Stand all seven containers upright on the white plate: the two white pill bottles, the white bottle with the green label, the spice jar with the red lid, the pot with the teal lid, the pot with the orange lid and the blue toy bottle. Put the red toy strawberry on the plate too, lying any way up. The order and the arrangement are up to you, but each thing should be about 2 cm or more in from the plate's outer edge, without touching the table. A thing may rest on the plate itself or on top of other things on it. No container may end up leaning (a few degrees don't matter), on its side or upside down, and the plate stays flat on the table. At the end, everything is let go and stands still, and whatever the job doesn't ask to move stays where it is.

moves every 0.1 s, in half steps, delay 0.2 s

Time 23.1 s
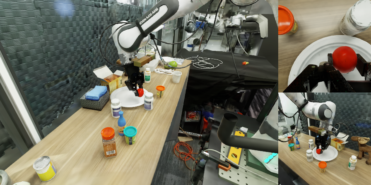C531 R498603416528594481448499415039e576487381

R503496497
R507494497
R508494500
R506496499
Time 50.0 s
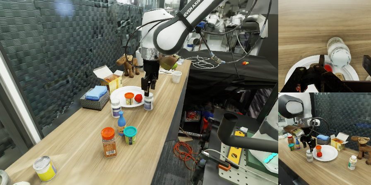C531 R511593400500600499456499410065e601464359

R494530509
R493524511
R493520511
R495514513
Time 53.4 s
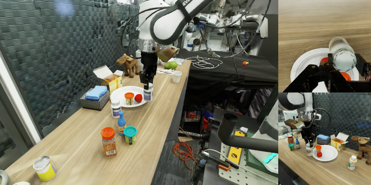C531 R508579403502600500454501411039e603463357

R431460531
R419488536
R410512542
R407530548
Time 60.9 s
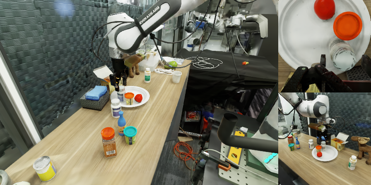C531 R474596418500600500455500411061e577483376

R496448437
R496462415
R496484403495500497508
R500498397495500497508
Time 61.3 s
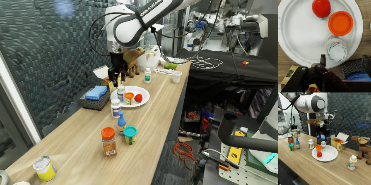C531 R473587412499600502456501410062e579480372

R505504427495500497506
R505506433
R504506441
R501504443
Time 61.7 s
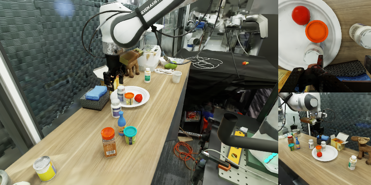C531 R472587401501600501456501410069e579479369

R498502454
R498502458
R498502465
R498502465
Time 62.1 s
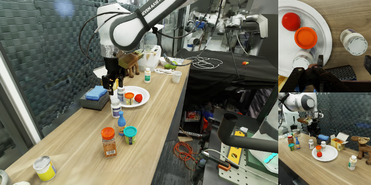C531 R472588395502600501456501410069e579478367

R496502466
R495502468
R495502470
R495502470
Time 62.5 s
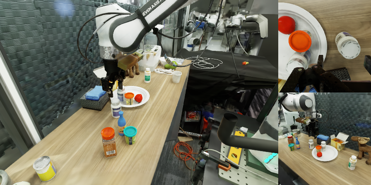C531 R472588392502600500456501410069e579477366

R494502474
R495500478
R493500484
R495500488
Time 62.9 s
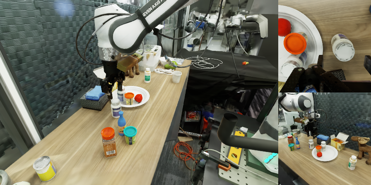C531 R472589389502600500456501410069e579477365

R494500490
R494500490
R494500490
R496500491
R499500494
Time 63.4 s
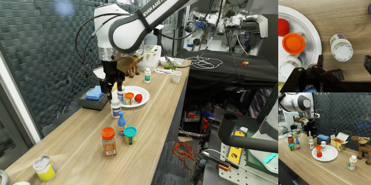C531 R471589388502600500456501410069e579477365

hold
hold
hold
hold
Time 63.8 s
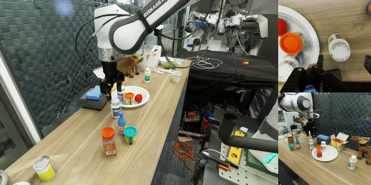C531 R471589387501600500456500410069e579477365

hold
hold
hold
hold
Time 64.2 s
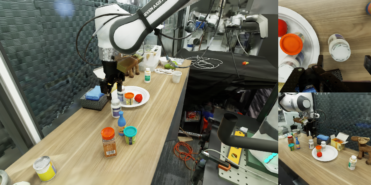C531 R471589388501600499455500411069e579477365

R500514500
R500526500
R500534502
R497530503
R495530505
R494530507
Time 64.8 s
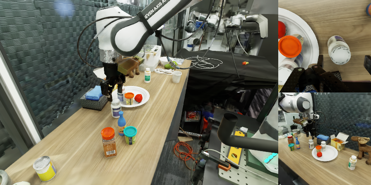C531 R472591387501600499455499410069e579477366

R492530506
R492530506
R492530508
R494530509
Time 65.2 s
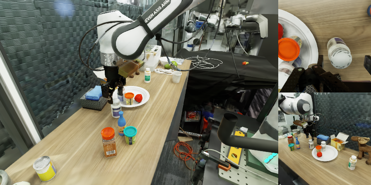C531 R472594386500600498455499410069e578478366

R493524511
R493520511
R493514513
R493512513
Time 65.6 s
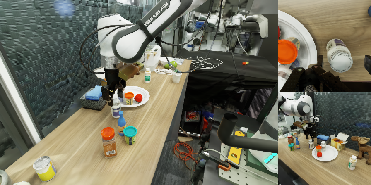C531 R472596386500600498455498410069e578478367

R493512513
R493512513
R493510511
R492508508
R491504504502500500460
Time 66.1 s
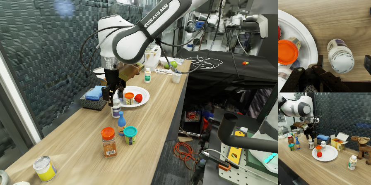C531 R473597387500600498456499410069e577479367

R491500502502500500460
R494498499502502500460
R497498497500502500460
R499498498500500498460
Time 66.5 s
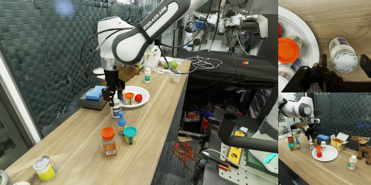C531 R471598388500600499456499410043e576480367

R502500499500500498461
R504500501500500498461
R504498501500500498461
R504498501
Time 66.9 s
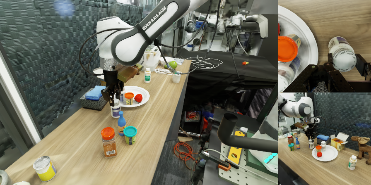C531 R471598388500600500456500410039e576480367

R504498501
R504498499
R504498499
R504498499
R504498499
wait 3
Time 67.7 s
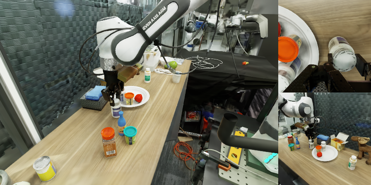C531 R471598388501600500456500410039e576480367

hold
R500482500
R500464500
R501436502
R503412505
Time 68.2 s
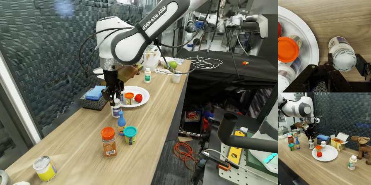C531 R471596388501600500456501410039e577479366

R505398512498502501490
R507394516
R509404531495510503490
R510416545493516503490
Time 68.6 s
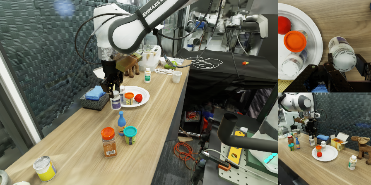C531 R471582391502600502454503411039e580476365

R512438564493524503490
R511454577493530503490
R509474584493536503490
R508486586493538503490
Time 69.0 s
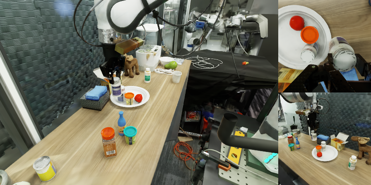C531 R472573400502600502446503416039e582475365

R504498587493540503490
R500508588493540503490
R494512558493528503490
R491514553493526504490
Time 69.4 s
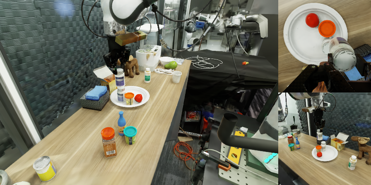C531 R475570414502600503430503429039e583476368

R490512549493524504490
R492510550493524504490
R491508537493518504490
R493510531493512503490
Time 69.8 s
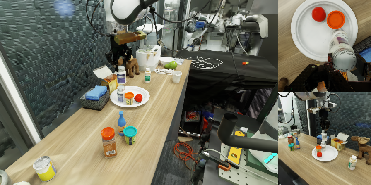C531 R476571423502600502421503439039e581478371

R492510527493508503490
R492510525493506503490
R492510525493506504490
R493510523493504504490
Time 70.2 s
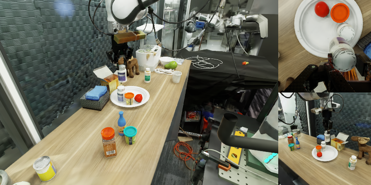C531 R476572427502600502419503442039e580480373

R493510521493504504490
R493510519493504504490
R494510517493504503490
R495508513493502503490
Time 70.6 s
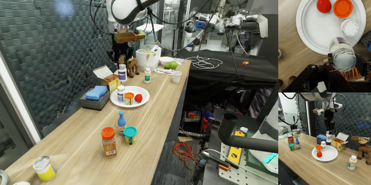C531 R476572431502600502417503444039e579481374

R494508507493502504490
R493506503493502504490
R494506501493502504490
R494506501493500504490
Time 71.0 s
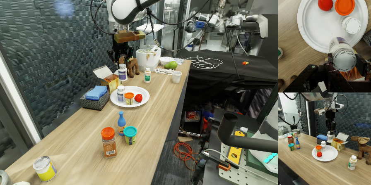C531 R476572432502600502417503444039e579481375

R494506501493500504490
R494506501493500503490
R494504501
R494502499
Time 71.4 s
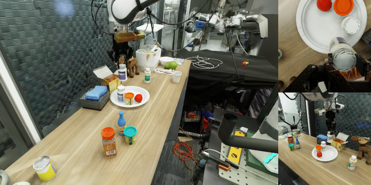C531 R476573432501600500416501446039e579482376

R497500497
hold
hold
hold
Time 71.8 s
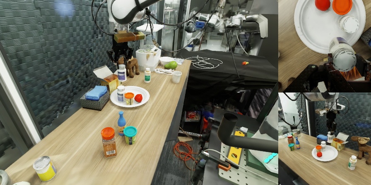C531 R475573432500600499417500445039e578483376

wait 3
R502524499
R503548497
R501570494
R499584494
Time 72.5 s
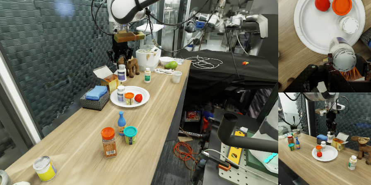C531 R475575432501600498417500445039e578483377

R497564497
R496558499505500505490
R498550501505500505490
R498546501507500504490
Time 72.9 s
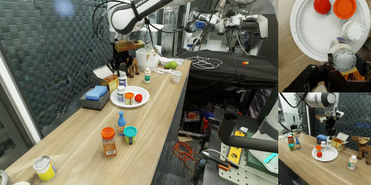C531 R475585431502600496417500444039e576486378

R500536502505502503490
R499532504507502504490
R499528506507502504490
R501528506507502504490
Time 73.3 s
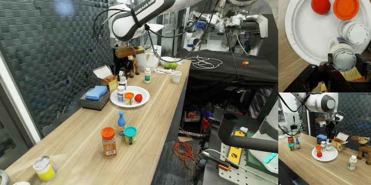C531 R475591430502600496417499444039e575487379

R501528506508502502490
R501528506508502502490
R500526508508502502490
R500526508508502502490
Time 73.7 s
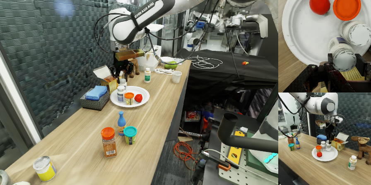C531 R475594430502600496417499444039e574488379

R502520509508502502490
R502514511508502502490
R502510511508502502490
R502506511509502504490
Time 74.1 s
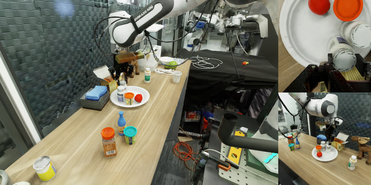C531 R475596430502600495417499444039e574489380

R502506511509502504490
R502506509508502502490
R506504508506502499490
R505500503
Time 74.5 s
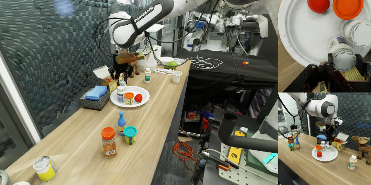C531 R475597430500600497417499444039e574489380

R504498501
R502496499
R502496499
R502496499
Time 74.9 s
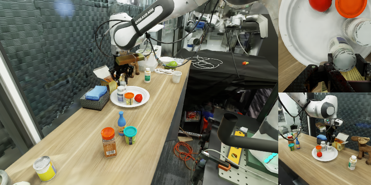C531 R475597431500600498417499445039e574489380

R500496498
hold
R500498498500500500522
R500500498500500500522
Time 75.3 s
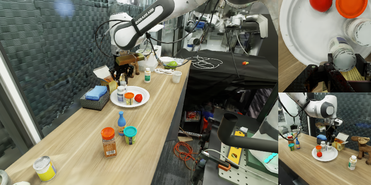C531 R475597431501600499417500445039e574488379

R500500498500500500522
R500500500500500500517
R500502500500500500508
hold
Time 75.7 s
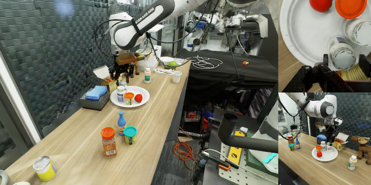C531 R475597431501600499417500445061e574488379

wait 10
R500484500
R500466502
R514448518
R529436534500498500500
R550442551498494500500
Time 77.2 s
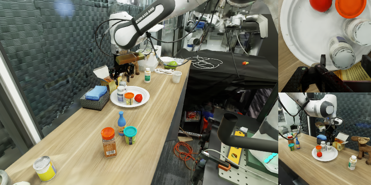C531 R475594432499600501416500445061e575487379

R566454561495490497500
R577470565495488497495
R579482566493486496495
R576488561493486496500
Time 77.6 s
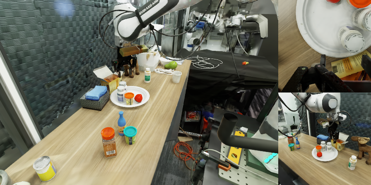C531 R482587443499600503418501443058e579484380

R573490558492486498500
R571492556492484498500
R571492556492484498500
R571492558492484498500
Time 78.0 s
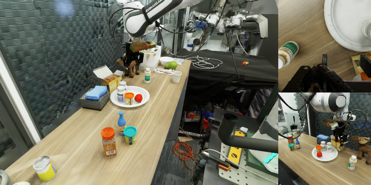C531 R493587455500600503421502439056e583483383

R569492557492486500500
R564492552490486500500
R555492546490488500500
R545492535492488500500
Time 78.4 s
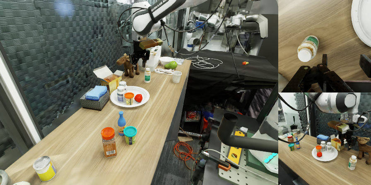C531 R503587466501600503424503435056e586483386

R526492519492490500500
R520492513491492502500
R516490512491494502500
R517490514491494502500
